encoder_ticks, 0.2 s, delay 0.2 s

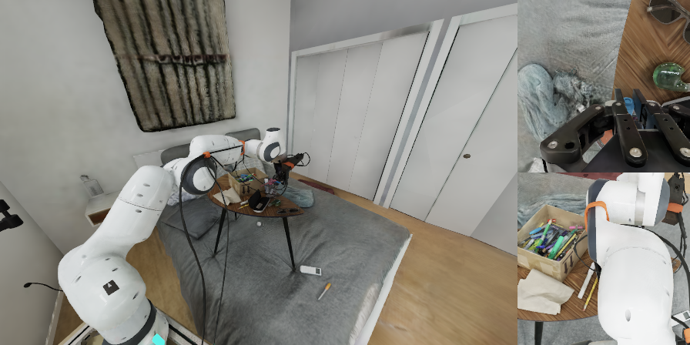R joints -6 46 -15 -62 8 122 -85, 802 -226 141, 28 -13 -95, -88 35 -31, 17. Camera -80 -462 614, 83 38 -41, 41 -91 -1
1983,2566,1876,1348,2144,3437,1076,17

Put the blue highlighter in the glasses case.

1956,2525,1877,1316,2146,3421,1023,0
